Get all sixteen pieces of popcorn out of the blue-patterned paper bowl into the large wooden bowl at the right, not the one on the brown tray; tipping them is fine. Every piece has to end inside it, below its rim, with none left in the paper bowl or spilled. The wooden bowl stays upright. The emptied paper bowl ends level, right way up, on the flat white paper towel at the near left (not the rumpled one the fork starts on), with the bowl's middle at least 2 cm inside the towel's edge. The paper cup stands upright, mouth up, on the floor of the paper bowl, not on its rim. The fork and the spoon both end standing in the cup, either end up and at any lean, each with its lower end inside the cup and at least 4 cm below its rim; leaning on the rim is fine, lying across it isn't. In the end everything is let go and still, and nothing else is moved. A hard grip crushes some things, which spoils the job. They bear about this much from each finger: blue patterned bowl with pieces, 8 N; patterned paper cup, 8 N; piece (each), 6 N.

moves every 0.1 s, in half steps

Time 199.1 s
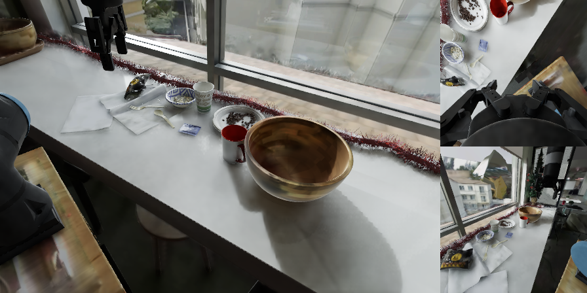C542 R444556379495600499499499400085

R498508512502504498460
R496516522506508496460
R488540554514516492460
R484558576520524490461
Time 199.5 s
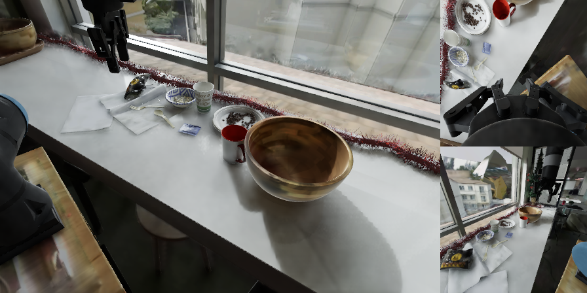C542 R443560385499600505492505400050

R475578606528532486476
R473586616530538484486
R469592624532540482495
R471594624532540482500
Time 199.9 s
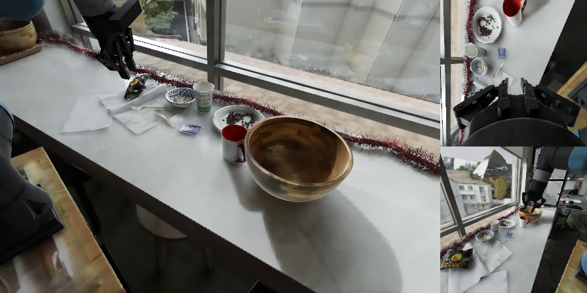C542 R439575406514596523471526408031

R471594622532538482500
R471594622532538484500
R471594620532538484500
R471596620532540484500
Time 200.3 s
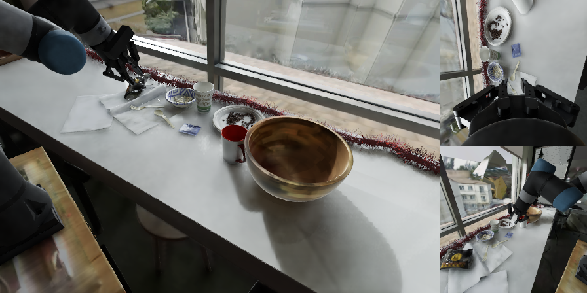C542 R435590429532587537455549425031

R469596618530540484500
R469594618530540484500
R477594612528536484500
R485592608526534484500
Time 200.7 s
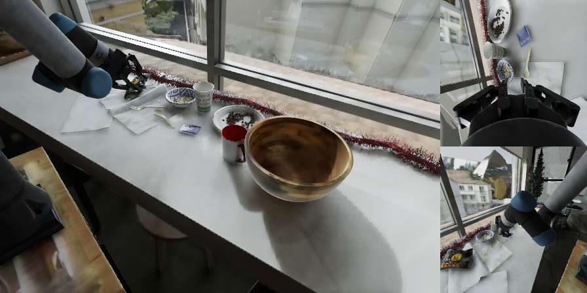C542 R431607450551575543446566449031

R506592590518524488500
R520590578514518492500
R538582552506508496500
R542574542
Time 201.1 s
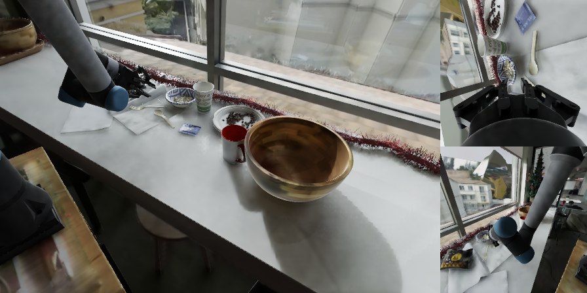C542 R435622464559568543445573460031

R534554524
R522538516
R508516504
R504508500
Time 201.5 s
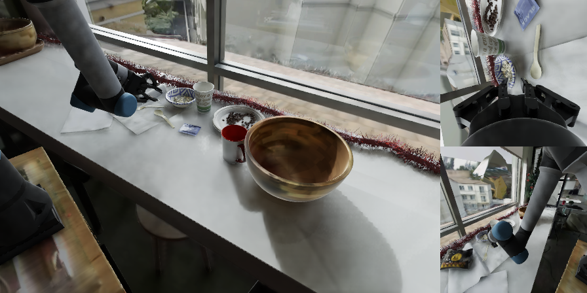C542 R439628467559568543445573460031

R500504498
R500504498
R500504498
R500502498
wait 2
R502506502
R504512508
R514526520
R524536528
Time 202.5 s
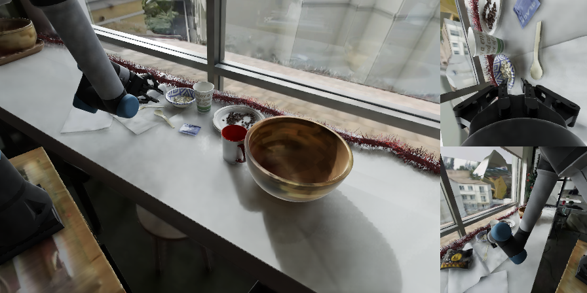C542 R441631469559569543444573460031

R536546534
R542550534
R538542530
R532534522
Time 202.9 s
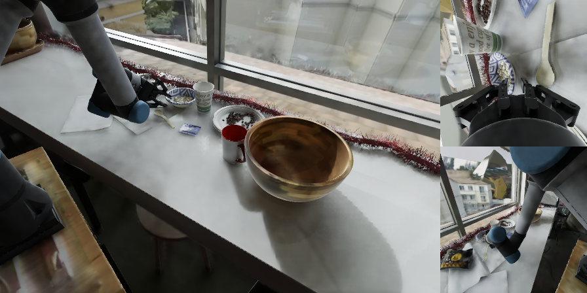C542 R447639474559569543444573460031

R518518514
R512512508
R504502504
hold
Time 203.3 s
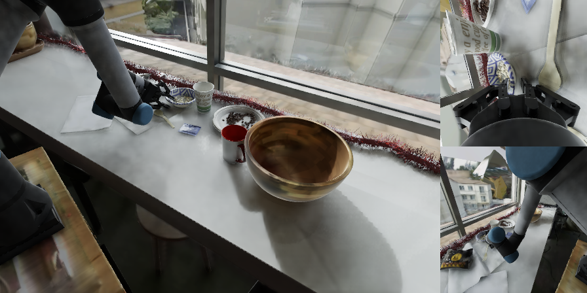C542 R449641475559569543444573460031

hold
hold
R504502506500500500489
R506504508500498500489
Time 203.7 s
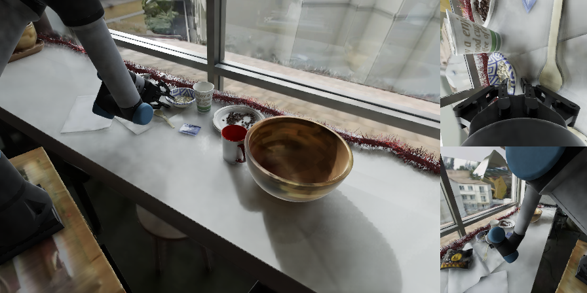C542 R450641476559569543445573460026

R508506508500498500489
R508506506
R506504504
R502502502
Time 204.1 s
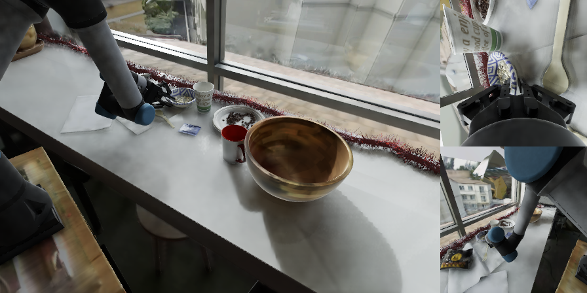C542 R451642477558568544445573459020

hold
hold
R500502500500500502491
R500502500500500502491
R500500500500500500492
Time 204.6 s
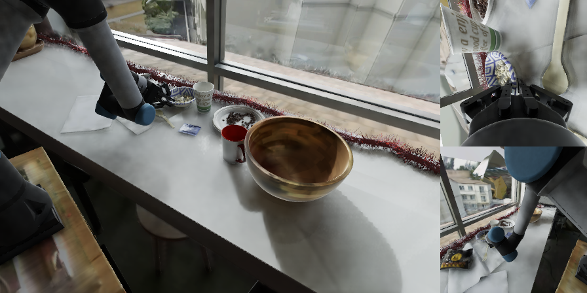C542 R451643477558569543444572459011

hold
hold
hold
hold
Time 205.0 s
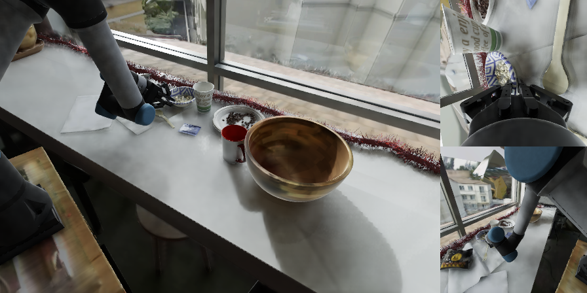C542 R451642477558569543445573459011

hold
R500500502502500498500
R500500502504500494500
R502496502510502488500
R502494502512502482500
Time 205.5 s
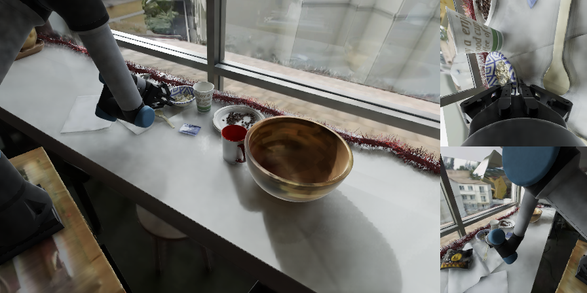C542 R451642477562564546448577463011

R502480504516500478500
R498470504516500476500
R492448504516500478500
R486434504514500480500
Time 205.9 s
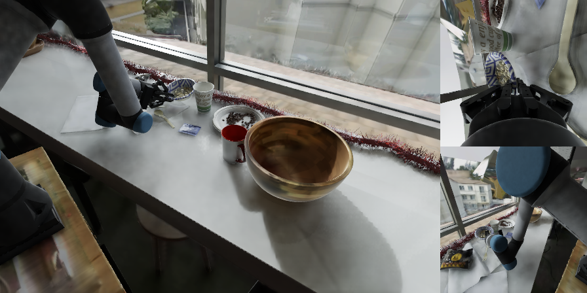C542 R451635478570550551459587471011

R480414502512500482500
R476404500512500484500
R474396498510500486500
R474396496508500488500
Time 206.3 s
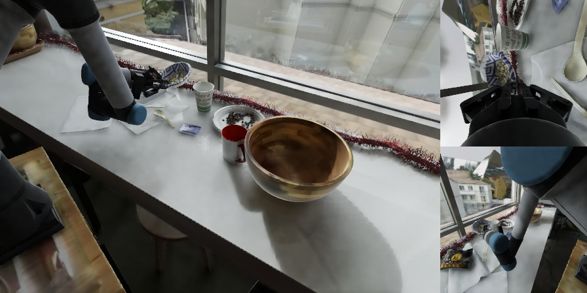C542 R447619478574539554468592477011

R478418496506500490500
R484442496504500494500
R492474498
R496486498
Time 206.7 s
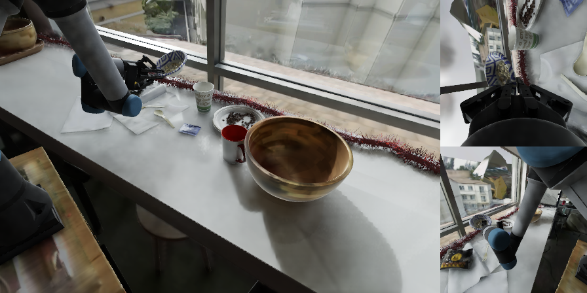C542 R444609478575536555471593479011

hold
hold
hold
hold
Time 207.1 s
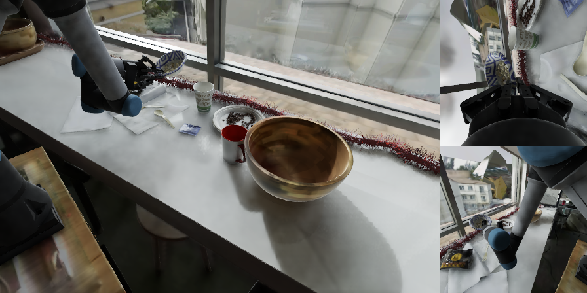C542 R444609478575536555471593479011

hold
R506496492
R514494484500502500500
R534486462500506500500
R550480446502508500500
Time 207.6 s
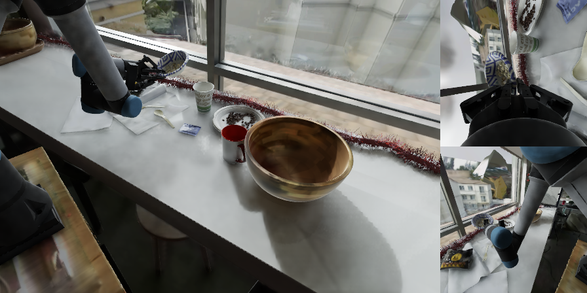C542 R447608473576536554471593480011

R574468420502512498500
R586464406502514498500
R599460392500516500500
R601460391500516500500
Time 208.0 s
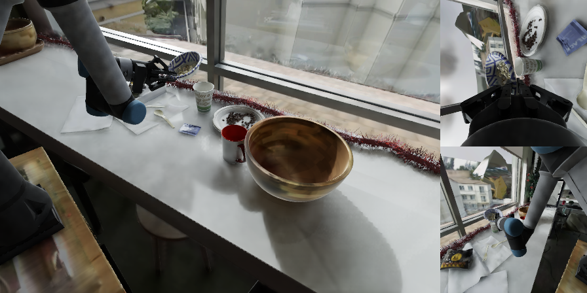C542 R463602457581535547469594482011

R603464389500516500500
R603470389500516500500
R603478387500516500500
R603482387502516500500
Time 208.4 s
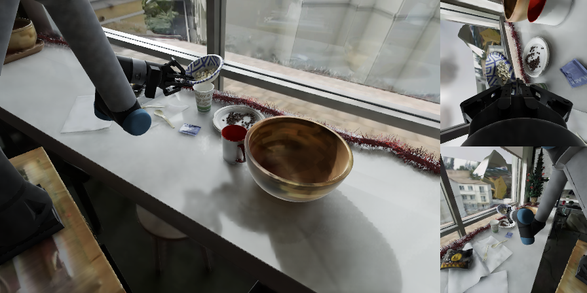C542 R481596436585535538468594485011

R603488385502516500500
R603488385502518500500
R603490385500518500500
R603488387500518498500
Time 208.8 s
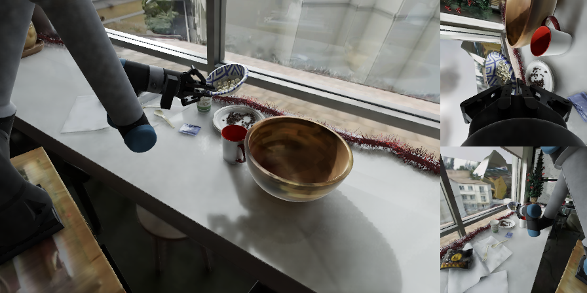C542 R497595418589535530466594489011

R603490385500516500500
R603490385500516500500
R605490385500516500500
R605488385500516498500
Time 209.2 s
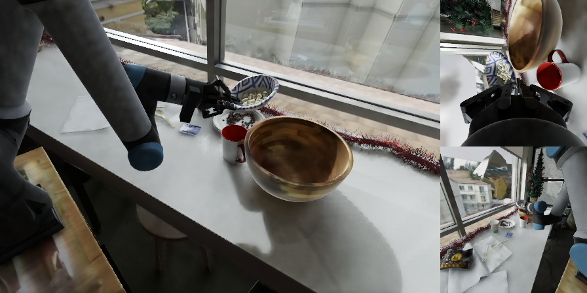C542 R518593395591535520465594493011

R603488387500516498500
R601490389500516500500
R586492404500514500500
R574494418500512500500
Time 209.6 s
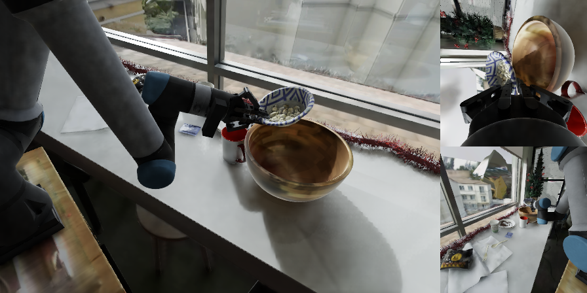C542 R534591376593535511465594496011

R548494446500508500500
R534498462
R516500484
R510500492
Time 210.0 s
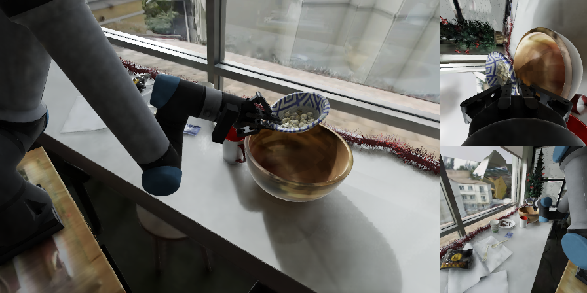C542 R539591370593535509465594497011

R504502498
R504502498
R504502498
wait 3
R504504496498500498500
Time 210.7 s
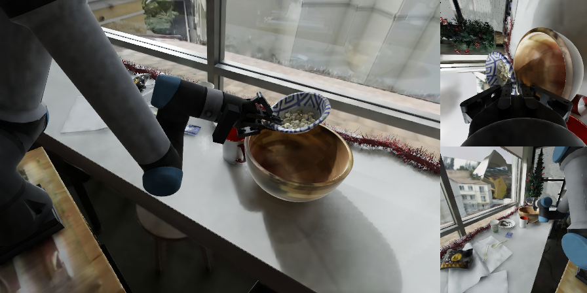C542 R540591370593535509465594497011

R508508494494498498500
R520520486484494498500
R530528482476492498500
R540538474468490496500
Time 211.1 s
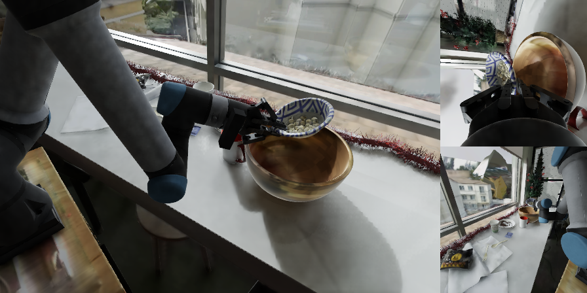C542 R544595368593535508467593485011

R544540472466488494500
R540536470462486494500
R534528472458484492500
R522516476454484492500
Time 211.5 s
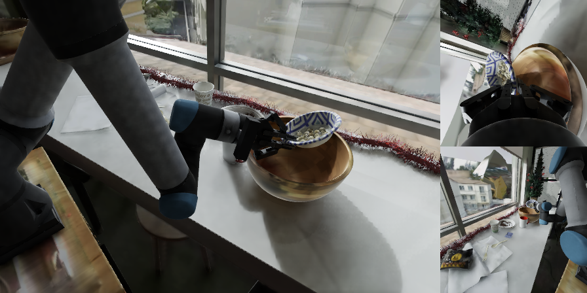C542 R551601363594533508473588460011

R518510478452484490500
R512504482450484490500
R512504480450484490500
R510500482450484490500
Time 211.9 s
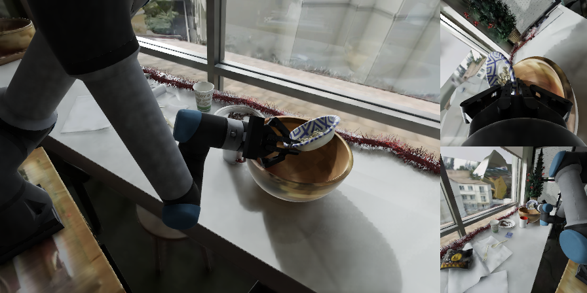C542 R553602359595530508483572433011

R510500482450486488500
R508496486450486488500
R508496488448486488500
R506492490448486490500
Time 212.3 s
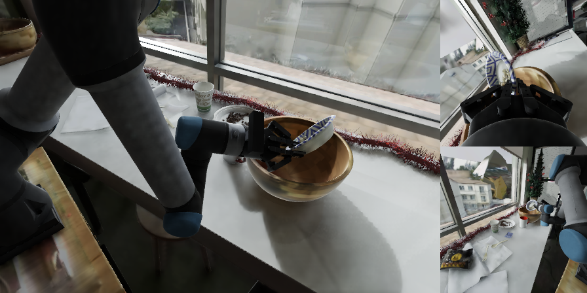C542 R555601357596525508495548412011

R506492492448488488500
R504490494450490488500
R504490496450490488500
R502490498448490490500
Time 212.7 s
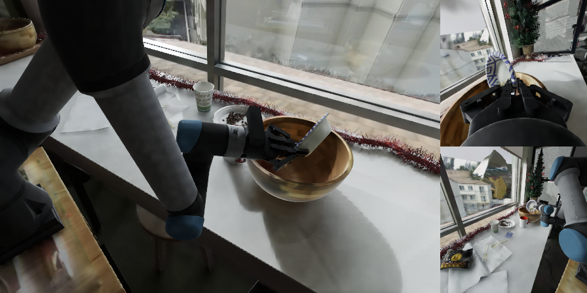C542 R556599356598521508504517402011

R502490498448490490500
R502490500448490490500
R502490502448490490500
R500488504448490492500
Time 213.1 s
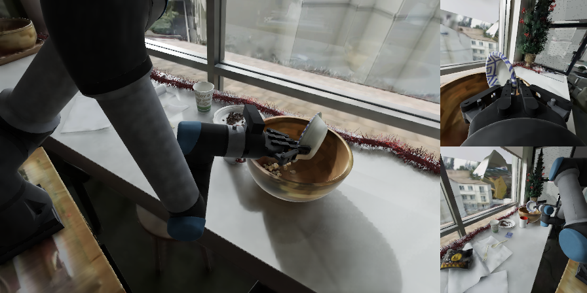C542 R556598356598517507510484402011

R500488506448490494500
R498488510448490494500
R498486514446490494500
R498486514452492494500
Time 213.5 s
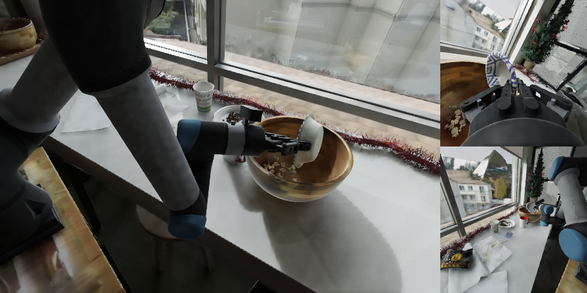C542 R556596357598516508515452413011

R498486512456494496500
R498488510470496496500
R498490508480496498500
R498492506492498498500
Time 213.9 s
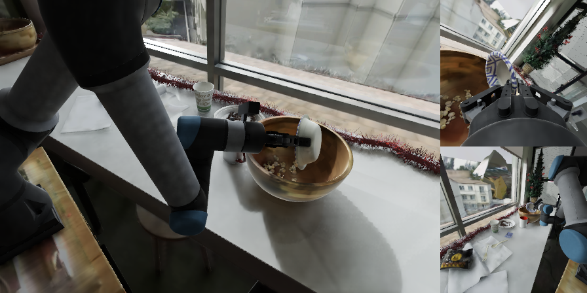C542 R556595358598516508516437424011

R498494504
R498494502
R498496502
R498496502
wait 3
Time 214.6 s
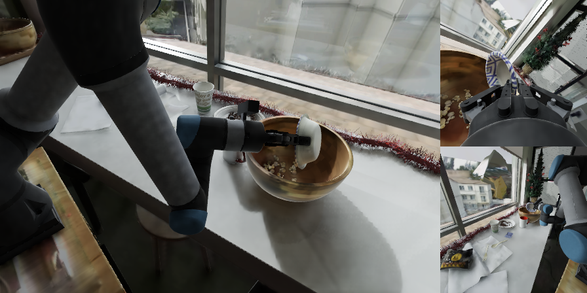C542 R556594358598516508516437424011

hold
R500498500506502502500
R500498498514502502500
R500498496534506504500
R500498492548508504500
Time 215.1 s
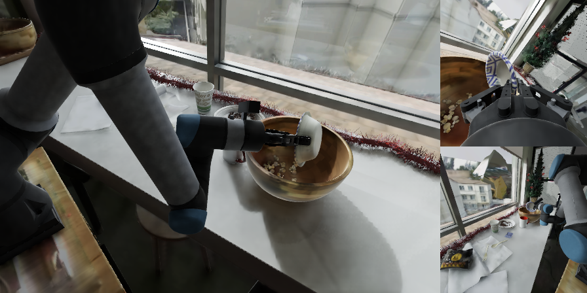C542 R555594358598516508515447417011

R498496492568510508500
R494494492580512512500
R482490506592508516500
R470488518594506518500
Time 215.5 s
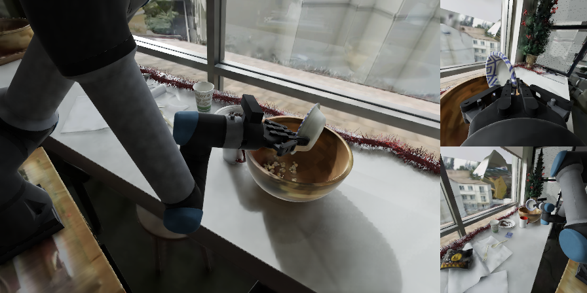C542 R553592358598519511512496401011

R452486540594500520500
R440486554592496524500
R422488570592490528500
R414490580590486530500
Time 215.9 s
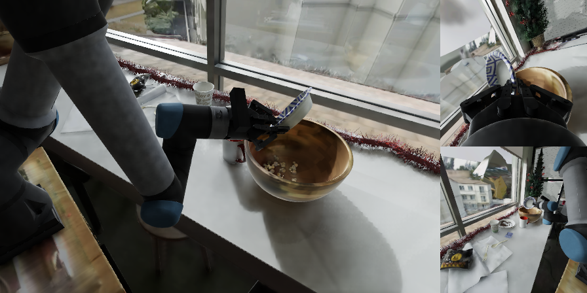C542 R542590369593524527511553416011

R400496589588482534500
R394500595584480536500
R381508601574474538500
R377510601566472538500
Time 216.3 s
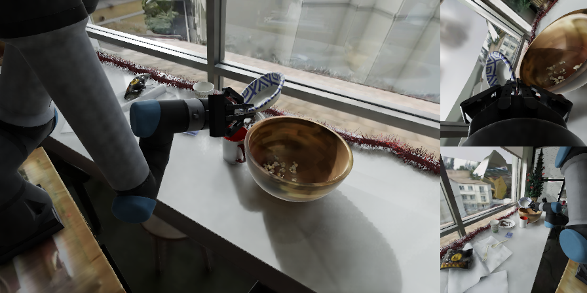C542 R522590386582524551503589454011

R373514601554468536500
R371516599546466534500
R368522595532460528500
R364524591524458522500
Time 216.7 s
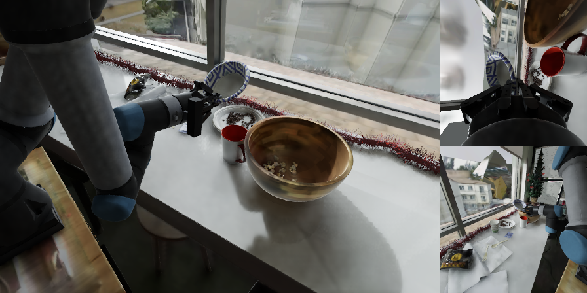C542 R498592404563522574492597478011

R362526585514454516500
R358526583508454512500
R356526577502452506500
R354528575500452502500
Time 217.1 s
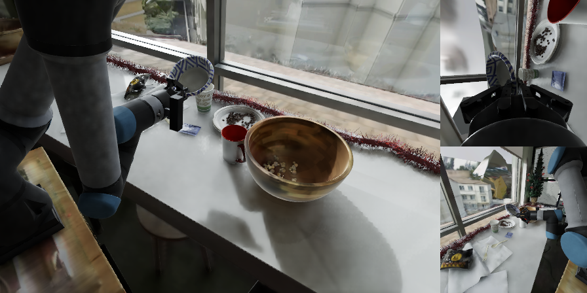C542 R472596419538521590492598480011

R354532569498452502500
R352536565496452502500
R350542557494452502500
R350544553492452502500
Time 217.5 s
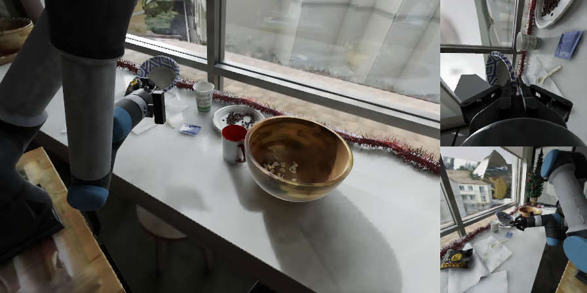C542 R449602429513524596498597477011

R350548549490454502500
R352548547490454502500
R356552541488458500500
R360554537488460498500
